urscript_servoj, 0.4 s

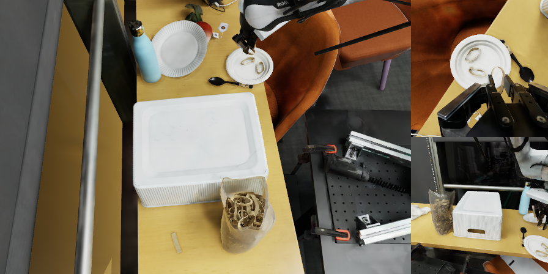R joints -36 40 -2 -89 2 129 7, 552 -423 132, -3 2 -100, 71 71 -1, 23. Camera 640 332 985, 4 -44 -90, -100 -6 -1
servoj([-0.6209, 0.7057, -0.0379, -1.5596, 0.0279, 2.2429, 0.1221])
rq_move(188)

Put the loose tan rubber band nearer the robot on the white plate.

servoj([-0.6279, 0.8188, -0.0307, -1.5383, 0.0368, 2.3589, 0.1147])
rq_move(255)
